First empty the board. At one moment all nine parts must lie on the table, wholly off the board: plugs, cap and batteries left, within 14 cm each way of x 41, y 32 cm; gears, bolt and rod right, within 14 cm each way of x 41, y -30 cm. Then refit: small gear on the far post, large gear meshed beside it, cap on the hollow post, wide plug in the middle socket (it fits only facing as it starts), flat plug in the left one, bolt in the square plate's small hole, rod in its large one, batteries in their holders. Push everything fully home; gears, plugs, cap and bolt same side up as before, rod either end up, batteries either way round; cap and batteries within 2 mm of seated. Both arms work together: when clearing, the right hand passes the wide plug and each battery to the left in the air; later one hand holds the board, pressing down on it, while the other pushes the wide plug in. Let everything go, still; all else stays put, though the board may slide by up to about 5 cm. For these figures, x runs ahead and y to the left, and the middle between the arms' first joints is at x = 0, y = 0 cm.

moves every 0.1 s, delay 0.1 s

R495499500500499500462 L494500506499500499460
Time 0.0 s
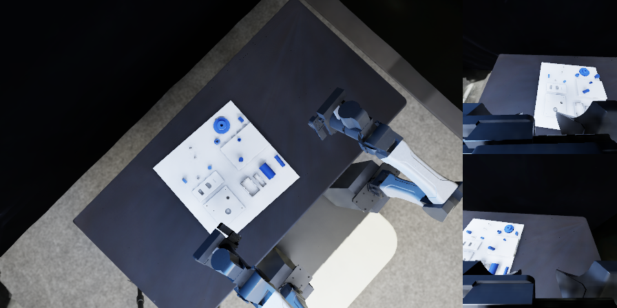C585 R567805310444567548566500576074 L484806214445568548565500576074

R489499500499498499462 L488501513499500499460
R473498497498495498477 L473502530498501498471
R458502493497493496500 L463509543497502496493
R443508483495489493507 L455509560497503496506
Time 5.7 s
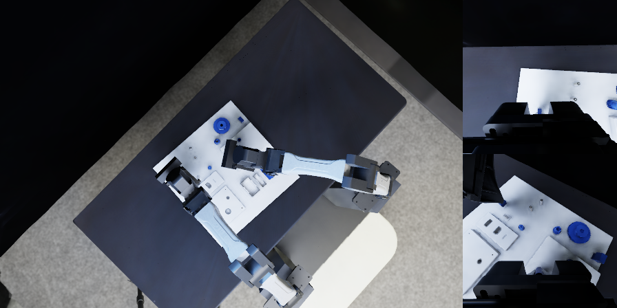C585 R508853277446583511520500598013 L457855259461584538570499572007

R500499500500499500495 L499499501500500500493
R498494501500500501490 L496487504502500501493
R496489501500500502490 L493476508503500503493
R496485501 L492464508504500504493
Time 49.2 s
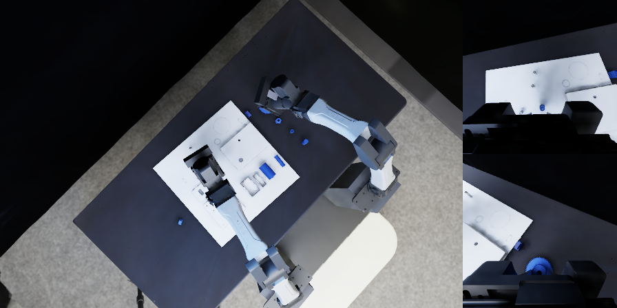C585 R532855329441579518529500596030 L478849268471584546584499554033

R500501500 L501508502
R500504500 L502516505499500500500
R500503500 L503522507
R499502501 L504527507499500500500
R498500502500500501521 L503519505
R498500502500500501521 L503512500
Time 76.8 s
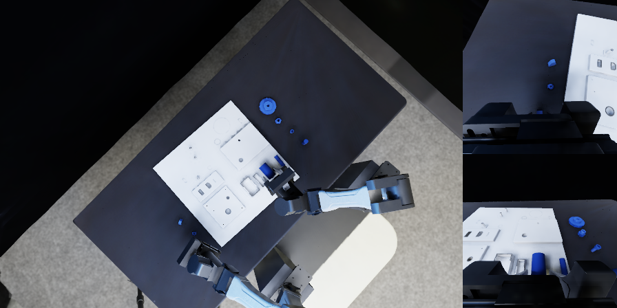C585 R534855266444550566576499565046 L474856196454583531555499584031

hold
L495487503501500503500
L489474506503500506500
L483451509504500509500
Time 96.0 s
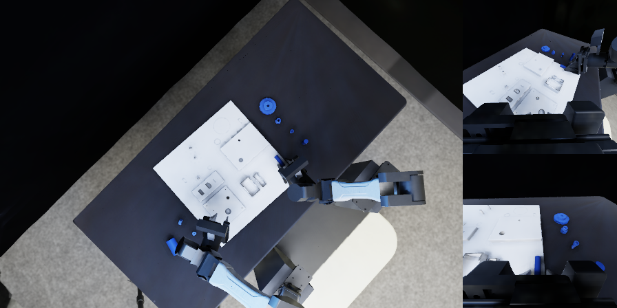C585 R546857276447551568578498562034 L497838233537553576592487464036

L539486543510530508500
L530487534510523507500
L516491523508514505500
L507494516507509504500
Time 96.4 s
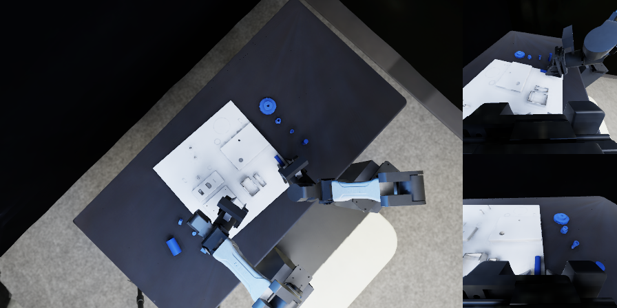C585 R546857276447551568578498562034 L508838241553552567581491442036

L502493512506505503500
L501490511506504502500
L501489510505504502500
L501489510505503502500
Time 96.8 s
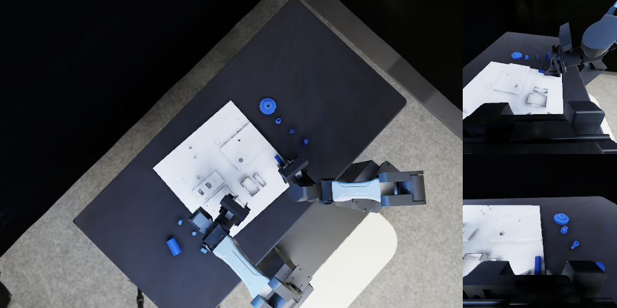C585 R545857276447551568578499562034 L509840242555552565579493439036

L501489510505503502500
L501488510505503502500
L501489509504503502500
L501492506503502501500
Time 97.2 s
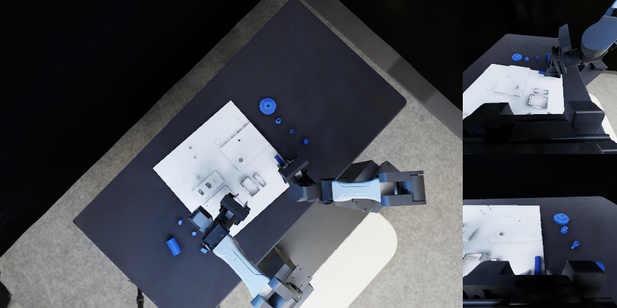C585 R545857276447551568578499562034 L509838244556551566578496437036

L501497502
hold
hold
hold
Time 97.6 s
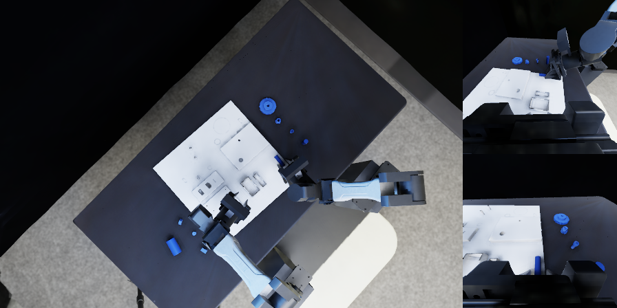C585 R545857276447551568578499562034 L509837245556550566577497437036

R499500500500500500479
R499500500500500500479
R499500500500500500491
hold
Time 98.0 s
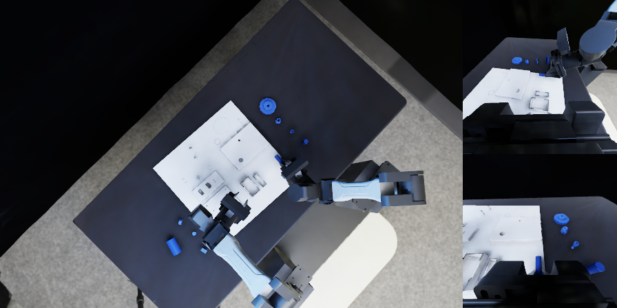C585 R545857276447551568578499562013 L509837245556550566577497437036

hold
hold
R500500500500500500493
R500501500500500500493
R500501500500500500495
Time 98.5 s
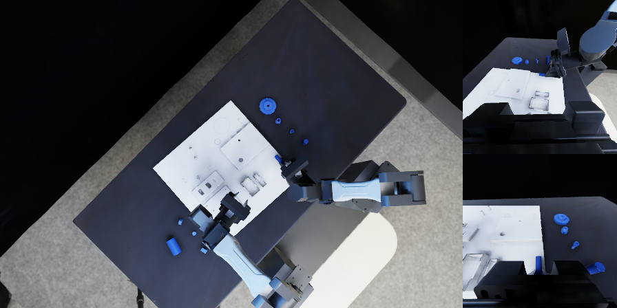C585 R545857276447551568578499562012 L509837245556550566577497437036

R500501500500500500495
R500501500500500500495
R496489500500500503490
R491476499500500506490
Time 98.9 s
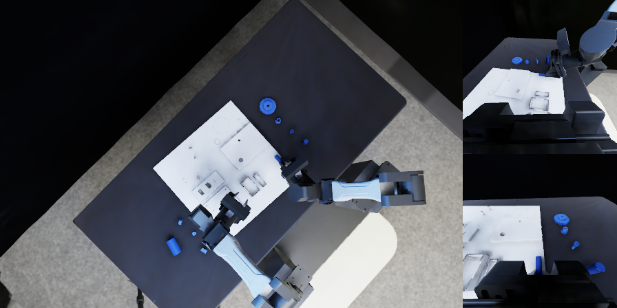C585 R545856276447551568578499562012 L509837245556550566577497437036

R486455499500500509490
R484439499499500511490
R493447499500498506490
R504463498500496499490
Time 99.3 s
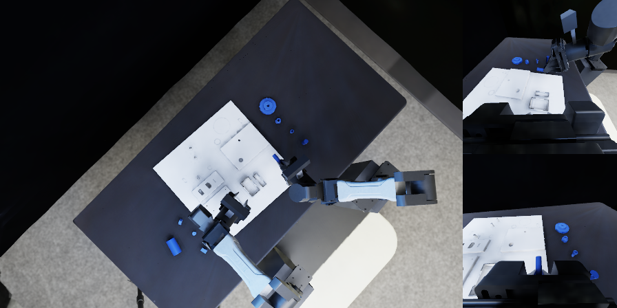C585 R541840276442546567578507562011 L509837245556550566577497437036

R510490495500488492490
R508506492500482489490
R494510487500470491490
R484513481500460492490
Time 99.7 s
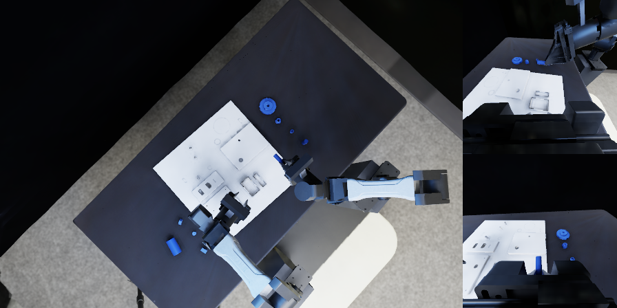C585 R541835275436548559569503572011 L509837245556550566577497437036

R474514474501447492490
R468514467502437492490
R466515462503429493490
R463511457503425495490
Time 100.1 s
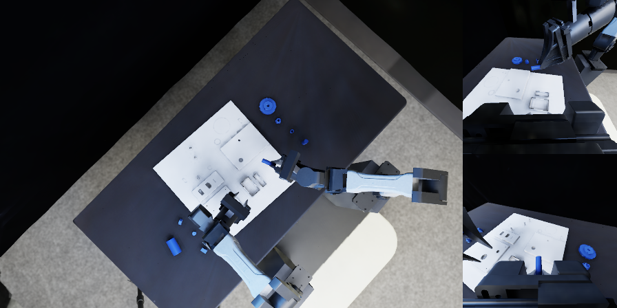C585 R532835272418550529534501594011 L509837245556550566577497437036

R465503454501424500490
R470500453500424502490
R481502455499432503490
R488501460497440506490
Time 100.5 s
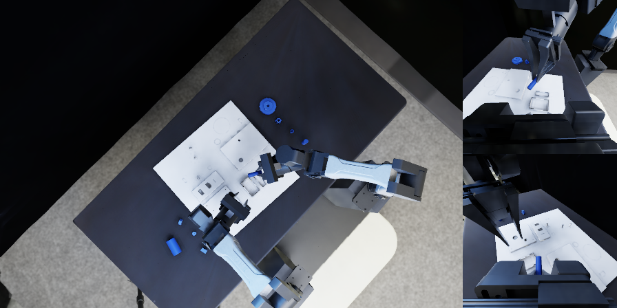C585 R520838262426557464458503591011 L509837245556550566577497437036

R492499469497456508490
R491498479498469509490
R495499488499481507490
R498502493499489504490
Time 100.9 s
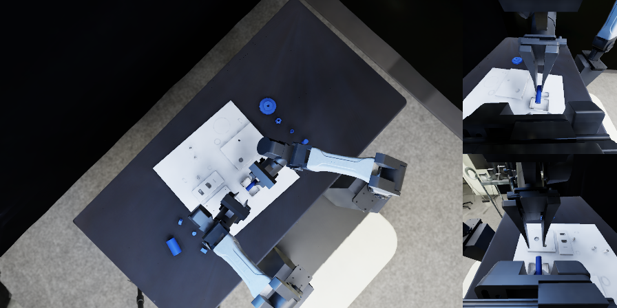C585 R517836255441552438428501570011 L509837245556550566577497437036

R500506496499494501490
R501508497498497499490
R501509498498498498490
R502510499498499497490
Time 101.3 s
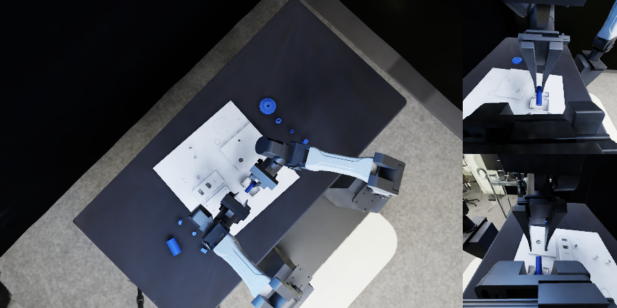C585 R517835254442550436425499566011 L509837245556550566577497437036

R502508499499500497490
R501504500
hold
hold
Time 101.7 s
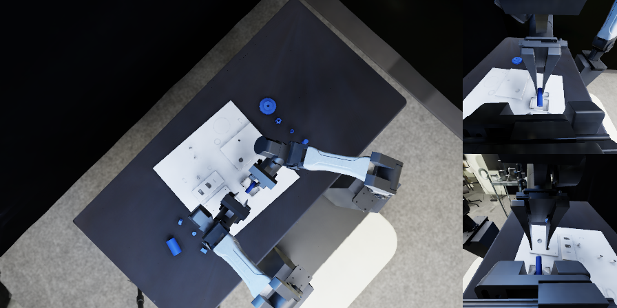C585 R517837254444551435425501566011 L509837245556550566577497437036

L505499504
L509497508
L513497512
L517498512
L516499510
L516499507497498498500
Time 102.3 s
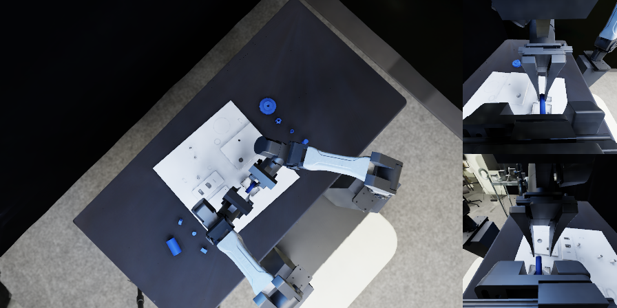C585 R517837254444551435425501566011 L512836251556549566576500435036

L513500501497498498500
L510501496497498498500
L508501493498499498500
L507500494
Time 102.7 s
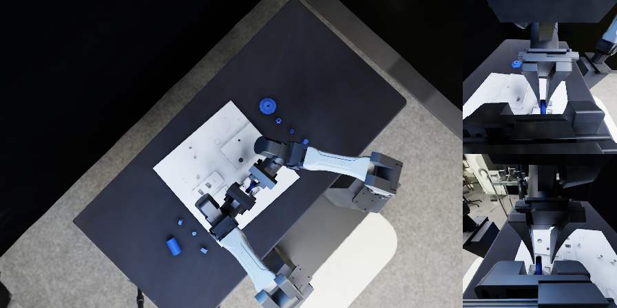C585 R517837254444551435425501566011 L513837252556550566577498436036

L506499494
L506499494
L505498496
L503497498
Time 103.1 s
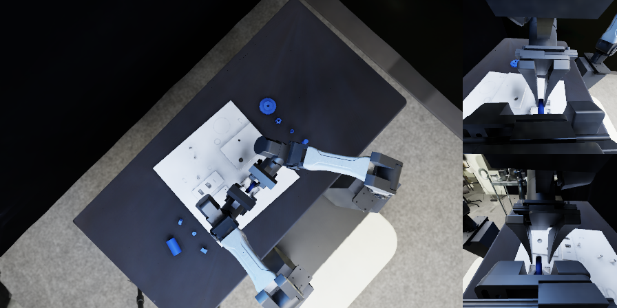C585 R517837254444551435425501566011 L514837251557550566577496437036

L502497500
hold
hold
hold
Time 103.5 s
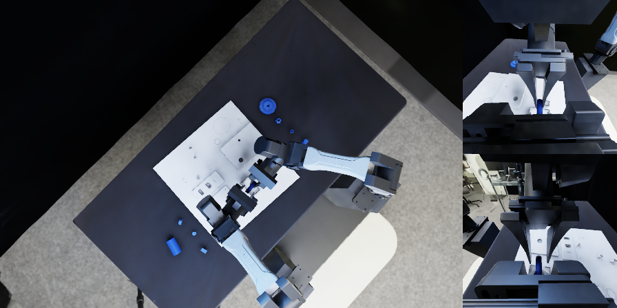C585 R517837254444551435425501566011 L515836251556550566577497437036

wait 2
L500500500500500500476
L500500500500500500476
L500500500500500500490
hold
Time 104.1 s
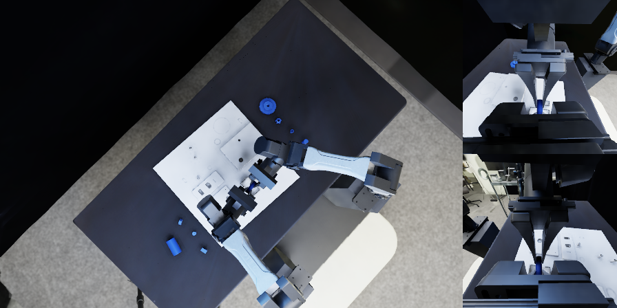C585 R517837254444551435425501566011 L515836251556550566577497437013

hold
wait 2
L500500499500500500493
L500500499500500500493
L500500499500500500495
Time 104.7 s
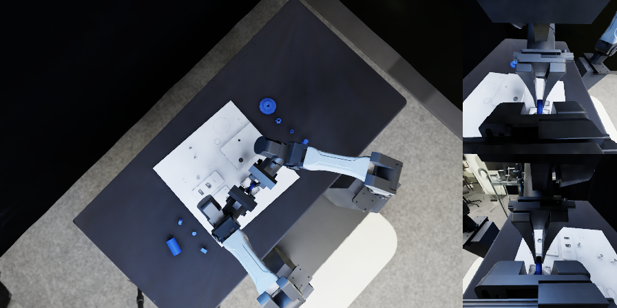C585 R517837254444551435425501566011 L515836251556550566577497437011

L500500499500500500495
L500500499500500500495
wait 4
R500501500500500500519
R500500500500500500519
R500501501500500500518
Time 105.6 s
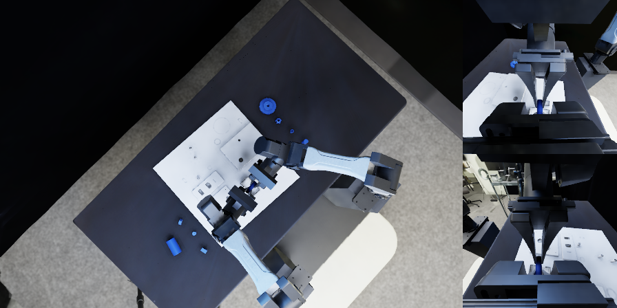C585 R517837254444551435425501566032 L515837251556550566577497437011

hold
hold
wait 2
R502497503 L496499500
R505494505500500501500 L494498498
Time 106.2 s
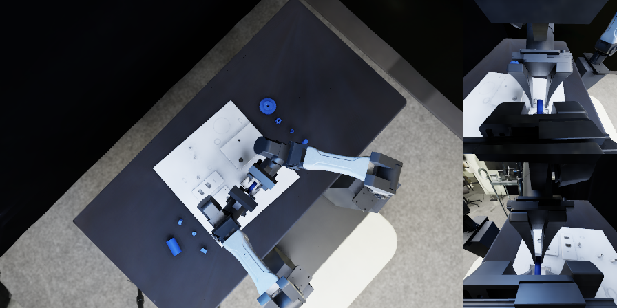C585 R517838254444551435425502566030 L515837250557550566577496437011

R516494512500502501500 L492499484500498500490
R526494518499503500500 L488498472501495501490
R538496530500510499507 L481499455501486500490
R544497536499516500507 L477500448501480500490
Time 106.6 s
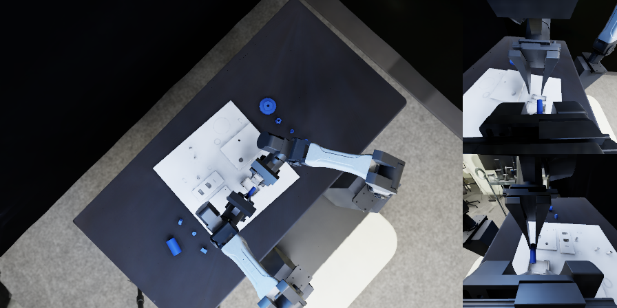C585 R523839261441553438429504571033 L513837241553551568581494441011

R540495548500524501500 L463500447501472501490
R535495558500531500500 L452500447501467501490
R533496573499538499500 L446501444499463499490
R535499581498544498500 L446503441498462497490
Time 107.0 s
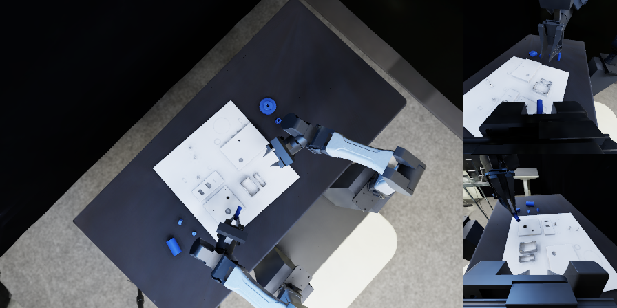C585 R531837278425550456449499586037 L501835226529549582594500466011

R538511579496544496500 L443505436498459496490
R540522572494543495500 L440506430498457495490
R533534551494533496500 L443512426498456493490
R525541534495525497500 L447519426498456492490
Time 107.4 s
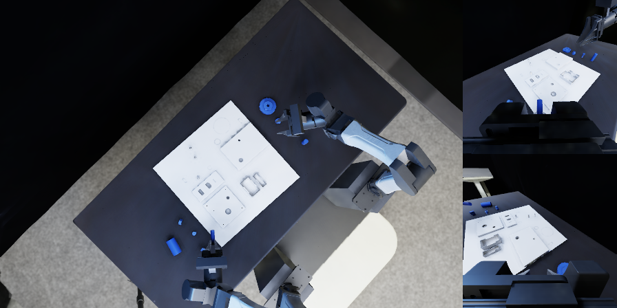C585 R541839310412548499497496600037 L477835201484548586599502517011

R518544511494514496500 L460535436499462491490
R515542497492507495500 L469549446500468490490
R511527493494504496500 L483557465501478489490
R509515493496502497500 L492557478500485490490
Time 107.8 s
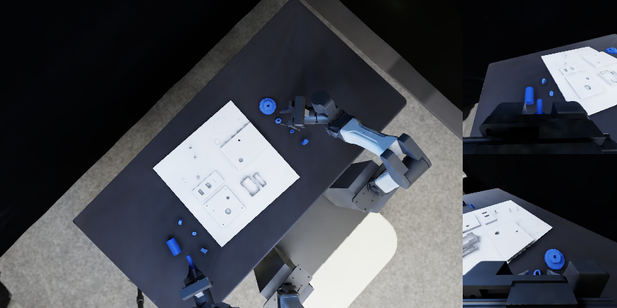C585 R544849315413549507508498600037 L464845184456548576587503549011

R508510493497502498500 L498544489500492492490
R507509493497501498500 L500535493500494494490
R508509492497501498500 L501524494500496495490
R508509492496501498500 L502518494500496494490
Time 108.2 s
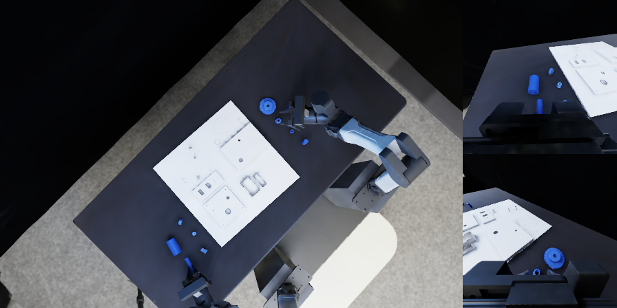C585 R544849315413549508508498600037 L463854182453549574585501553011

R506507494497501498500 L501513494500497495490
R503502497 L500512494500497496490
R502500499 L500512495500497496490
R502500499 L501512495500497496490
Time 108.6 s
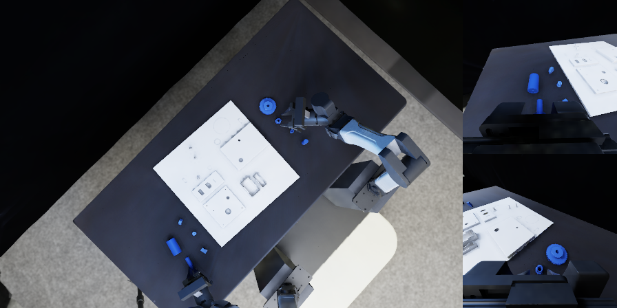C585 R545851313414551507509501600037 L463855182454549574584499553011

L500509496500497497490
L500505497
R500498500 L500503498
R500498500 L501502499
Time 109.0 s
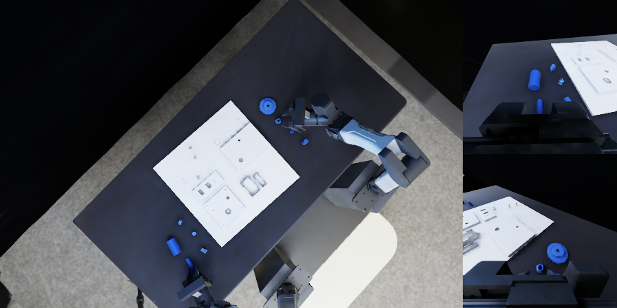C585 R546852313415552507509501600037 L463857181453550573583497555011

R500498500
R499497501
R499497501
R499497501
R495501502 L500504500
R491506504 L500507500
R488510504 L501507500
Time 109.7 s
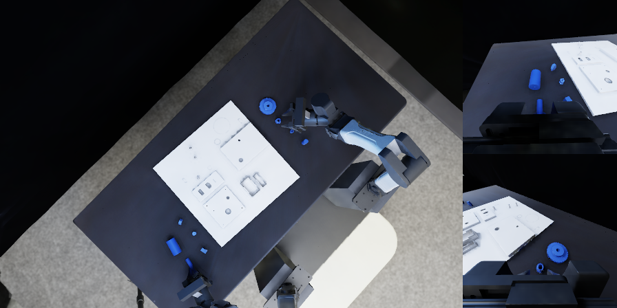C585 R545851313414551508510501600037 L463857181452550573583499556011

R486515503 L503507500
R489514501 L504507500499500497522
R489508500 L504507500499500497522
R490502502 L504507500499500497519
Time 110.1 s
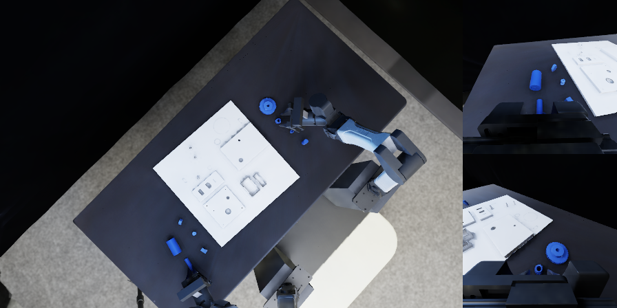C585 R545855314415552508511501599037 L463858181452550572583498556034

R490502502 L503503501
R490502502
R490502502
R493502502
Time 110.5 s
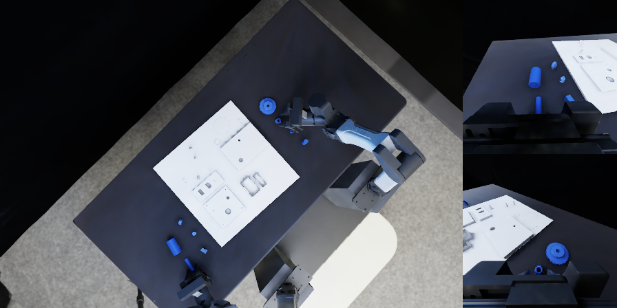C585 R543855314415552508510501599037 L463859181453551572583497556032

R496500502 L495488501500501504500
R497500501 L491477500500501506500
R498499500 L490467500500501507500
L487457500500501508500
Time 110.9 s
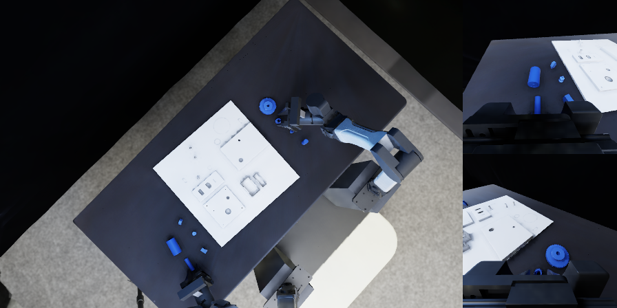C585 R542855314414551508510501600037 L465859181455552572583494556032

L484458500499501508500
L485464500499501506500
L481469500494500504500
L475470499489500503500
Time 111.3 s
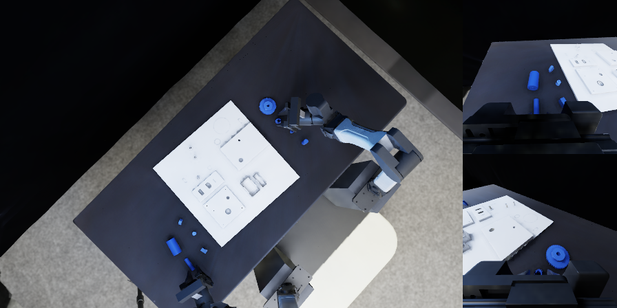C585 R542855314414551508510501600037 L466853180457555572582491556032

L478476498482501499500
L487486499476501494500
L495497497478501494500
L495503495481500496500
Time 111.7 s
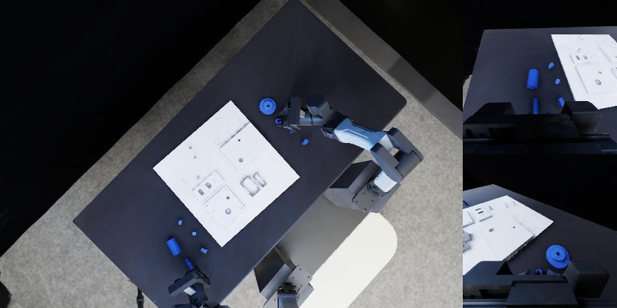C585 R542855314414551508510501600037 L466850181467572561583492555032

L492506493487499500500
L488506496493500503500
L487500499496500504500
L489497501498501504500
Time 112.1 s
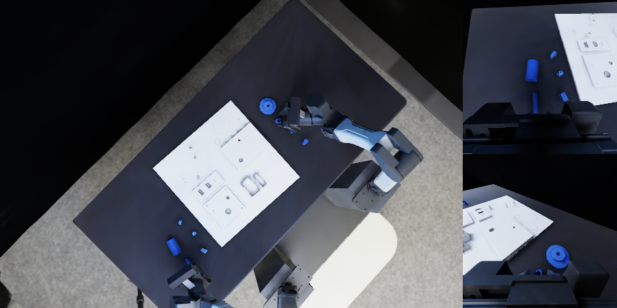C585 R542855314414551508510501600037 L466854179469579553582494557032

L491494502499501504500
L491494504500502504500
L491494504500502504500
L491494504500502504500
L492494503500501503500
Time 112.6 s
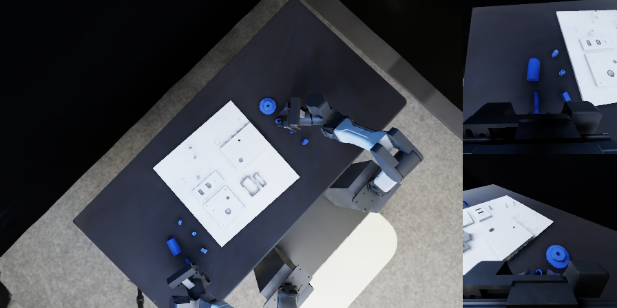C585 R542855314414551508510501600037 L466854179469579552582495557032

L493494503
L493495502
L496497501
L498499500
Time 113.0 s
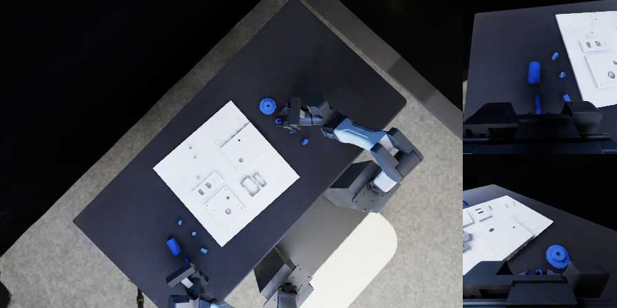C585 R542855314414551508510501600037 L464853180467579552583497556032

hold
hold
L498505504500498499500
L497511508500496498500
L494515512500494498500
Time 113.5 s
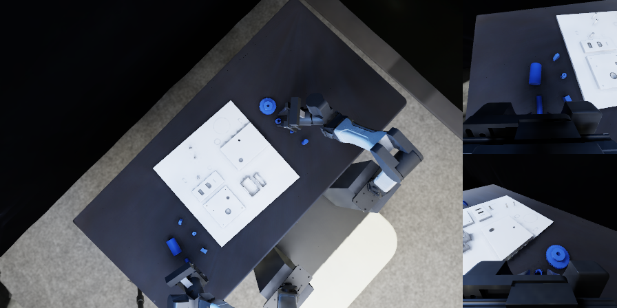C585 R542855314414551508510501600037 L462854181466578552583499556032

L493517513501493499500
L499514507501493498500
L507511501500495495500
L512510498500496494500
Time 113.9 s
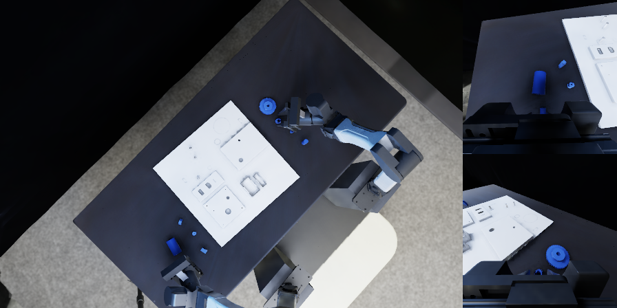C585 R542855314414551508510501600037 L458856184461577551580501560032

L511510498500497495500
L511509499500498495500
L511509499500499495500
L511509499500499496500
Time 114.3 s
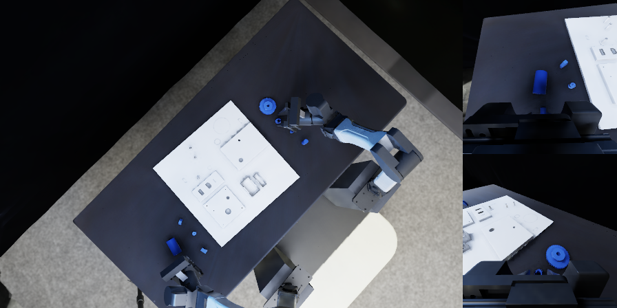C585 R542855314414551508510501600037 L458856184461577550579500561032

L510508499500500496500
L507506500
L502502500
hold
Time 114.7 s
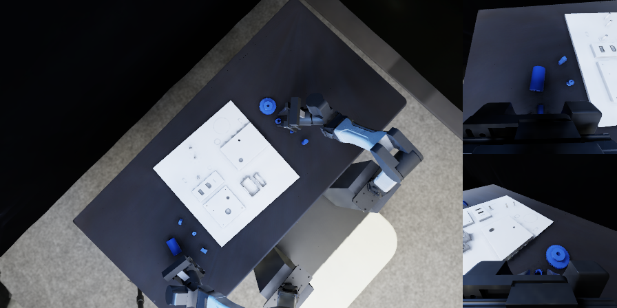C585 R542855314414551508510501600037 L460858184463579550579498562032

hold
L501500500500500500480
L501500500500500500480
L501500500500500500493
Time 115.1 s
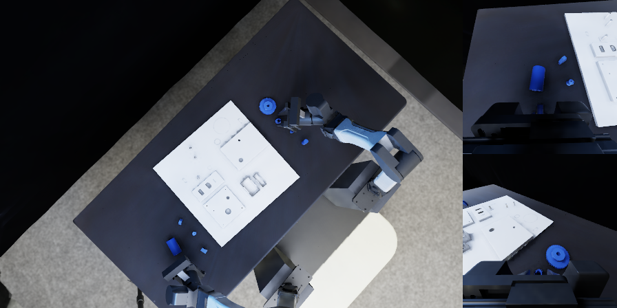C585 R542855314414551508510501600037 L460859184464579550579498562013

hold
hold
hold
L500499500500500500493
L500500500500500500493
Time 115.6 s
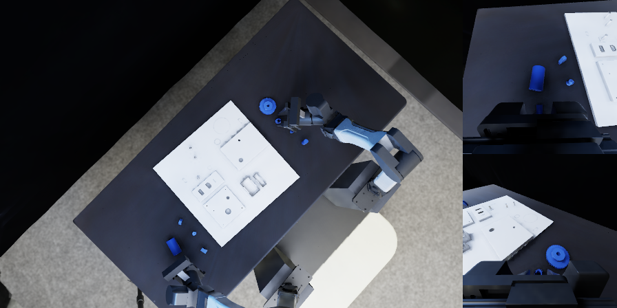C585 R542855314414551508510501600037 L460859184464579550579498562012

L500499500500500500494
L500499500500500500495
L500499500500500500495
L495489501500500503490
L490478502501500505490
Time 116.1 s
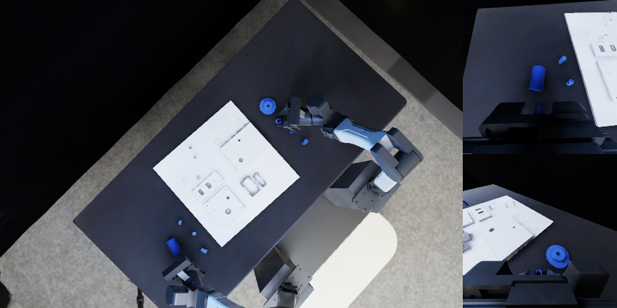C585 R542855314414551508510501600037 L460859184464579550579498562012

L486460502501500507490
L480442503501500511490
L486440506502500511490
L499447508501500508490
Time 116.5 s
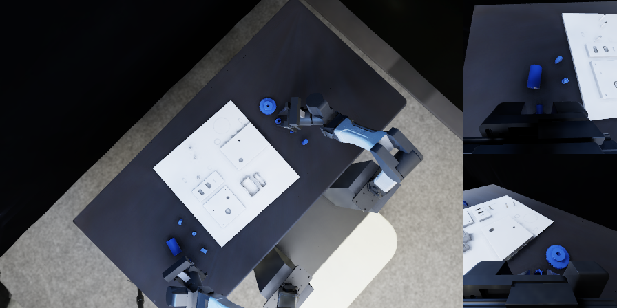C585 R542855314414551508510501600037 L462851184464579550579497561012

L521467517501499503490
L532481526501498502490
L538488539502497503490
L537492547502495503490
